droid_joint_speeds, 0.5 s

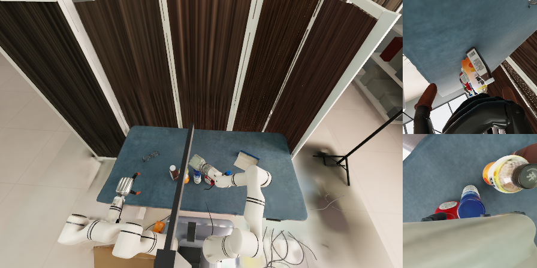R joints 87 -69 11 -100 -18 32 -72, 452 -3 198, 0 0 -100, 64 77 0, 74, tips -5 88 130, -13 148 139, -22 88 97, -31 92 71, -55 89 70. L joints -6 -66 -3 -92 88 84 7, 340 373 167, 41 -71 -57, 88 15 46, 100, tips 28 65 139, 35 157 145, 43 80 90, 57 86 78, 70 89 63. Camera -99 -56 1264, 62 3 -78, 6 -100 0

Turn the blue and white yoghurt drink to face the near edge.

[-0.05, -0.08, 0.00, 0.04, -0.06, 0.03, 0.00, 0.28, 0.000, 0.000, 0.000, 0.000, 0.000, 0.000, 0.000, 0.000, 0.000, 0.000, 0.000, 0.000, 0.000, 0.000, 0.000, 0.00, 0.00, 0.00, 0.00, 0.00, 0.00, 0.00, 0.00, 0.000, 0.000, 0.000, 0.000, 0.000, 0.000, 0.000, 0.000, 0.000, 0.000, 0.000, 0.000, 0.000, 0.000, 0.000]
